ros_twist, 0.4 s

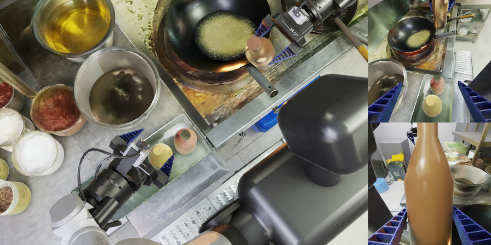R 333 -184 306, -4 96 -27, 100 4 3, 77. L 286 222 341, 26 -85 -47, -96 -26 -7, 103. Camera 109 263 1165, 21 -16 -97, -59 -81 0

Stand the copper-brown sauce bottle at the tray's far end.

right_twist: {linear: {x: -0.062, y: 0.257, z: -0.020}, angular: {x: 0.74, y: 0.05, z: -0.06}}
right_gripper: {position: 0.056}
left_twist: {linear: {x: 0.010, y: -0.261, z: 0.033}, angular: {x: -0.06, y: 0.11, z: -0.39}}
left_gripper: {position: 0.103}
